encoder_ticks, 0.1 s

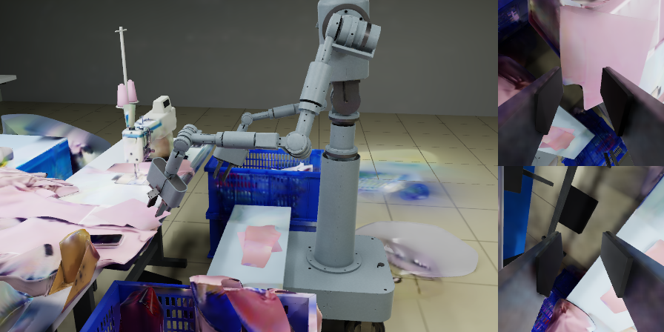R joints 115 -99 -92 -58 -1 53 66, 519 -145 270, 42 15 -90, -79 -44 -44, 41. L joints -111 -66 104 -78 -41 61 -59, 623 492 396, 42 -28 -86, 71 -49 51, 40. Base. Head 0 47. Camera 124 1910 1088, 11 -93 -34, -99 -12 0
3356,923,996,1383,2039,2647,2798,41,788,1300,3234,1163,1576,2739,1374,40,0,0,2048,2048,2580

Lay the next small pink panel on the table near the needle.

3403,914,992,1393,2017,2667,2888,40,788,1300,3234,1163,1576,2739,1374,40,0,0,2048,2048,2581
